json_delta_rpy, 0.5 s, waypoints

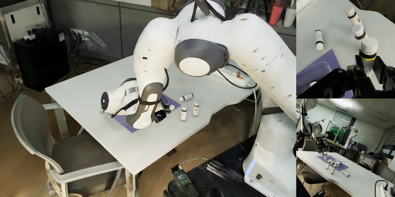R 455 88 96, 4 -87 -50, -84 24 -48, 22. Camera -307 679 836, 69 -44 -58, -54 -84 0

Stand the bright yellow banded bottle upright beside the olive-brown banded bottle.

{"arm": {"position": {"x": -7.2, "y": -6.4, "z": -14.4}, "rotation": {"roll": -5.0, "pitch": 24.9, "yaw": 9.8}, "grip": 0.00}}
